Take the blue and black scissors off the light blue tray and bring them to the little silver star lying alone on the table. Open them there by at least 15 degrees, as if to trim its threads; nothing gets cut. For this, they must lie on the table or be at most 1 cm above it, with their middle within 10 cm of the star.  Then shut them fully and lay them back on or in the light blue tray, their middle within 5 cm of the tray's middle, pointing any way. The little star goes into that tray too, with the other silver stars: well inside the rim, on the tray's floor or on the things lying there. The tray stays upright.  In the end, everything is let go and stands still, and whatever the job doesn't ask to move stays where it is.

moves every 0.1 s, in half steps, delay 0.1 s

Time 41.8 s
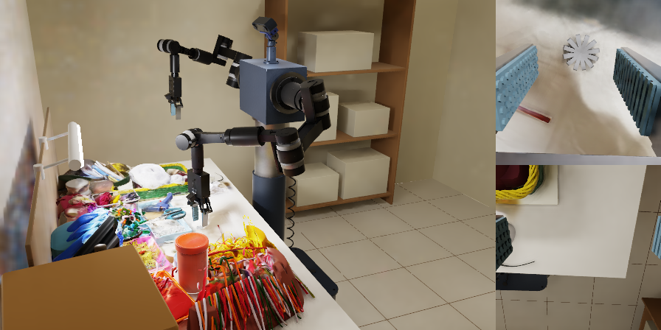C519 R408643833496600498461500592085 L450706671500600500436500577053 E500537

L497516501
L499514502
L500510500
L500508500
L500506500
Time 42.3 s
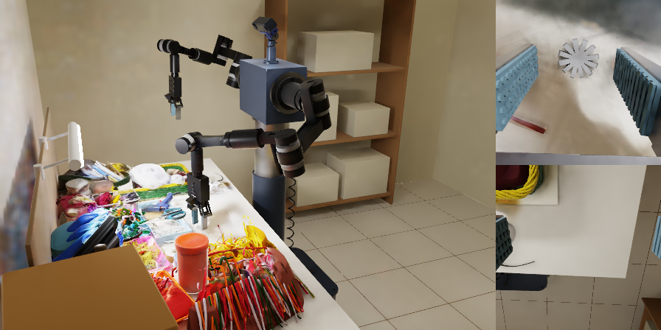C519 R408643833496600498461500592085 L450709671500600500436500577053 E500537

L500504500500500500469
L500502500500500500469
L502500501500500500478
hold
hold
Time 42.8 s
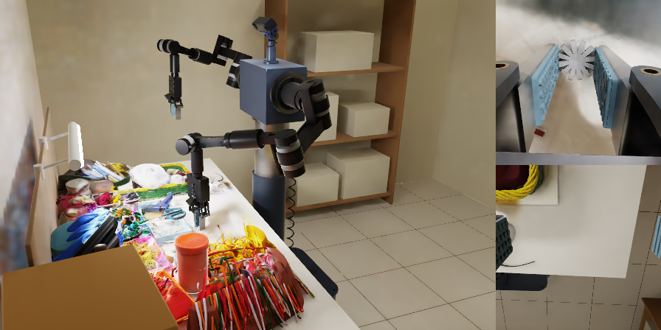C519 R408643833496600498461500592085 L450710671500600500436500577024 E500537

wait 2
L500494500
L498488499
L498474499
L498462499
L489452496
L481444493
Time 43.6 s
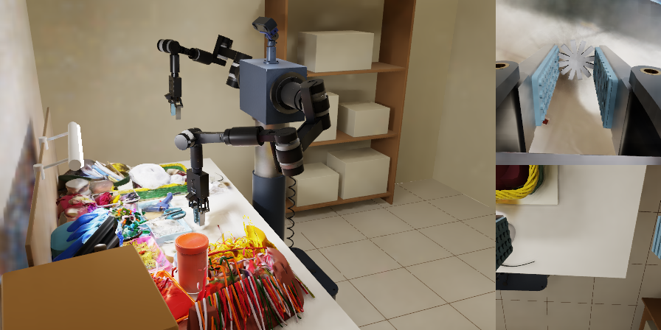C519 R408643833496600498461500592085 L449702671500600500436500577024 E500537

L479442494
L477442493
L486466497
L496490499
hold
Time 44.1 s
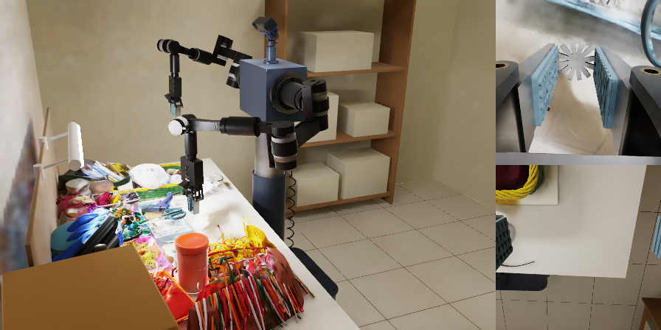C519 R408643833496600498461500592085 L445692669500600500436500577024 E500537

hold
L494502500
L473508492
L450516485
L434520481
L429524479
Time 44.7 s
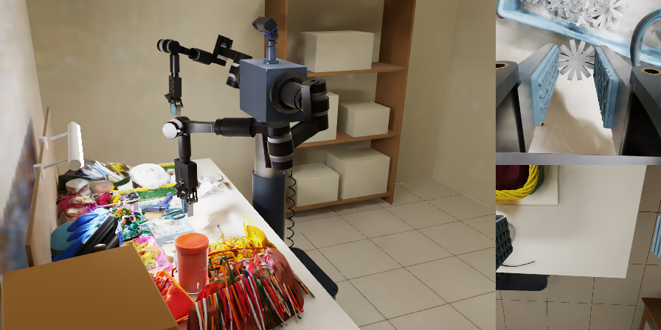C519 R408643833496600498461500592085 L435694666500600500436500577025 E500537

L431524480
L441522482
L456518485
L475512493
L490506498
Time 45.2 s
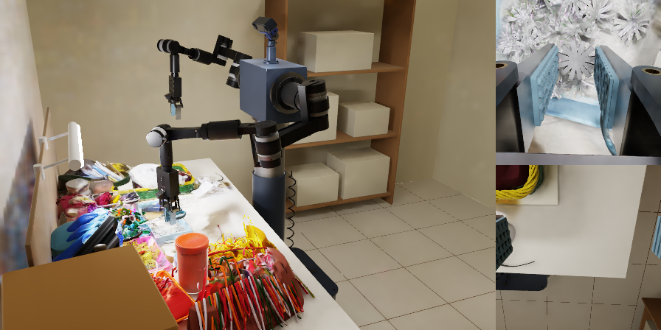C519 R408643833496600498461500592085 L422699661500600499436500577025 E500537

hold
hold
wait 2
L500508500
L500518500
L500520500
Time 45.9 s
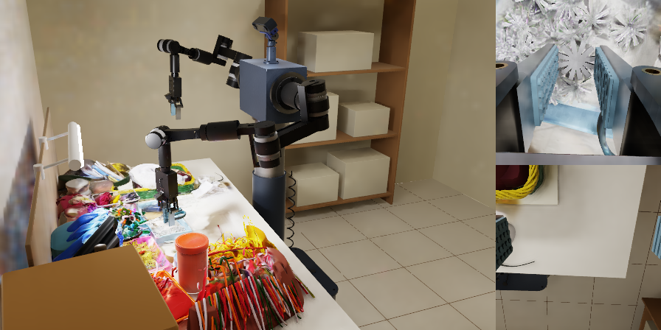C519 R408643833496600498461500592085 L422701661500600500436500577025 E500537

L502518501
L502514501
L500510500
L500508500
L500508500
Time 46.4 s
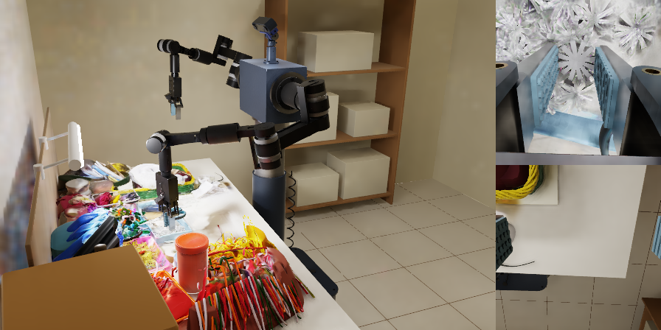C519 R408643833496600498461500592085 L422705661500600500436500577025 E500537

L500504500500500500519
L500502500500500500519
L500500500500500500515
hold
hold
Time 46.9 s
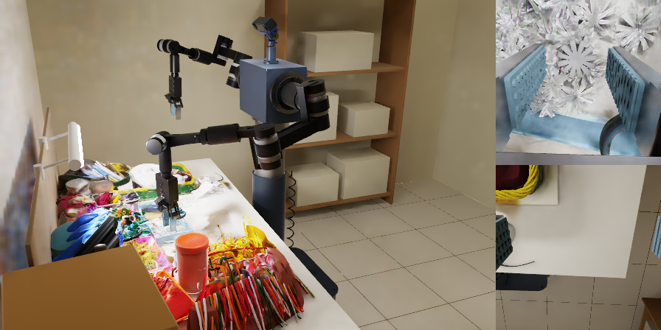C519 R408643833496600498461500592085 L422705661500600500436500577042 E500537

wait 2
L500494500
L500488500
L500474500
L500460500
L498446499500500500528
L498436499500500500528
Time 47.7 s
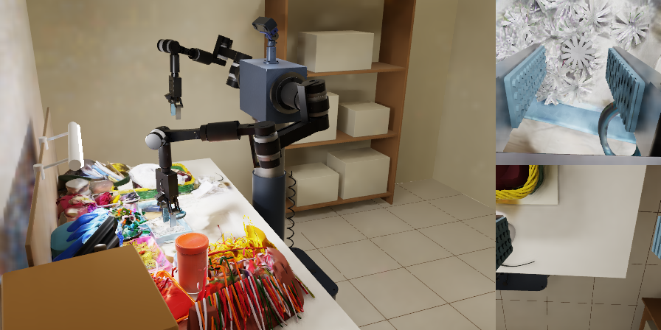C519 R408643833496600498461500592085 L422698661500600500436500577049 E500537

L498432499500500500520
L498432499500500500505
L500432500
L500430500
L500460500
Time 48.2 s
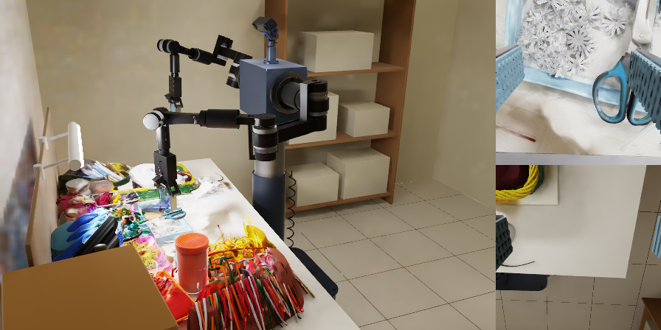C519 R408643833496600498461500592085 L422680661500600500436500577069 E500537

L500488500
hold
hold
hold
hold
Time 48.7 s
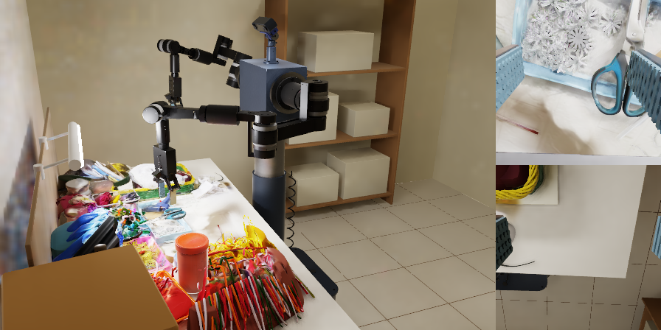C519 R408643833496600498461500592085 L421678661500600500436500577069 E500537

hold
hold
hold
hold
hold
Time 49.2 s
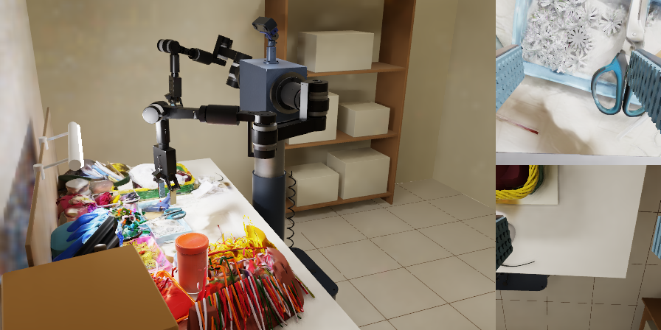C519 R408643833496600498461500592085 L421678661500600500436500577069 E500537

hold
hold
hold
hold
hold
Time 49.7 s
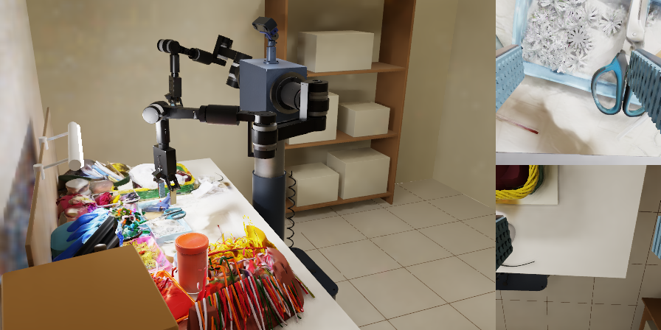C519 R408643833496600498461500592085 L422678661500600500436500577069 E500537

done
